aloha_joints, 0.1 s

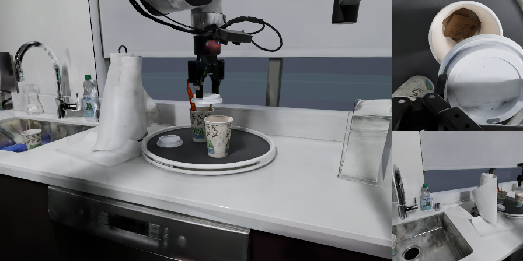R joints -34 24 18 -91 -9 115 -94, 638 -225 202, 1 -2 -100, -98 19 -1, 73. Camera -49 -541 310, 86 44 -27, 46 -89 0
[-0.594, 0.414, 0.310, -1.586, -0.150, 2.004, -1.636, 0.87]

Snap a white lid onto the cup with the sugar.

[-0.601, 0.483, 0.309, -1.490, -0.142, 1.962, -1.678, 0.75]
